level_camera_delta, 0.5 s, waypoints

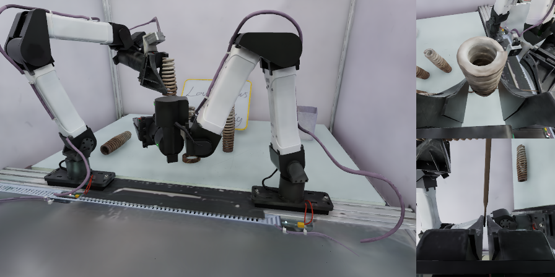R -188 206 671, -40 -1 92, -4 100 -1, 5. L -121 134 800, 87 31 -39, -41 -2 -91, 48. Camera 403, 0 36 93, 100 0 0

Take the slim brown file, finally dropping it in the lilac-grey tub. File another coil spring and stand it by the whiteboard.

R487531445502485490495 L498505512501495500456
